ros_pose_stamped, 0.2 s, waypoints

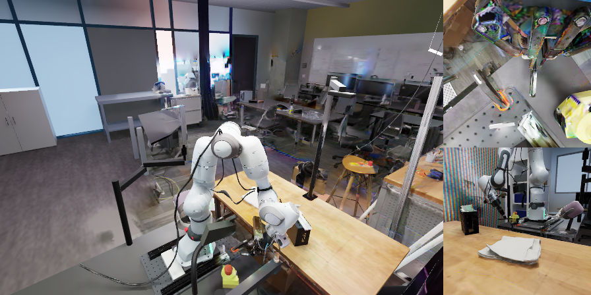R 186 -195 49, -39 32 -87, -62 -79 -1, 9. Camera -402 -784 1000, 51 76 -40, 83 -56 0
pose: {position: {x: 0.1856, y: -0.1955, z: 0.0493}, orientation: {x: -0.914, y: 0.314, z: 0.243, w: 0.089}}
gripper: {position: 0.0092}

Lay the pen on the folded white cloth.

pose: {position: {x: 0.2880, y: -0.1295, z: 0.0848}, orientation: {x: -0.943, y: 0.223, z: 0.240, w: 0.060}}
gripper: {position: 0.0000}
